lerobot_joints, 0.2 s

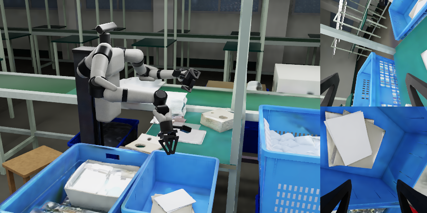R joints -39 54 -39 -98 4 75 -27, 515 -404 123, 32 -40 -86, 53 -68 51, 59. L joints 7 55 11 -124 0 -37 -41, 459 144 274, 46 -87 -16, -41 -5 -91, 89. Camera 934 -1643 812, -33 88 -34, 94 35 0
{"right_j1.pos": -38.8, "right_j2.pos": 54.0, "right_j3.pos": -38.9, "right_j4.pos": -98.1, "right_j5.pos": 3.7, "right_j6.pos": 75.2, "right_j7.pos": -27.5, "right_grip.pos": 66, "left_j1.pos": 6.7, "left_j2.pos": 54.9, "left_j3.pos": 11.1, "left_j4.pos": -123.8, "left_j5.pos": 0.4, "left_j6.pos": -37.0, "left_j7.pos": -40.9, "left_grip.pos": 98}

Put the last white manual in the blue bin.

{"done": true}
